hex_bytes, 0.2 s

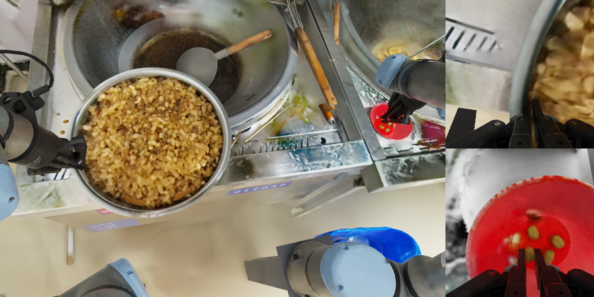R 622 723 453, 0 100 0, -13 0 -99, 11. L -266 592 209, 21 97 11, 87 -24 43, 4. Camera 755, 9 91 40, 100 -10 0

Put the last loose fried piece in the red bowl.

7F98007FB8067FE7F7DD7800800800800800800F30
